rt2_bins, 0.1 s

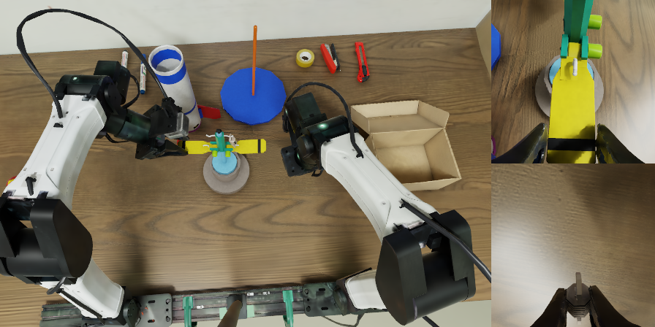R 311 -171 104, 17 2 -98, 23 -97 3, 14. L 341 98 186, -8 -70 -71, -100 6 6, 29. Camera 54 -25 835, 34 -2 -94, -7 -100 0

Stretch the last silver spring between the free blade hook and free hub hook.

0 124 132 134 130 113 129 255 128 128 128 128 128 128 206
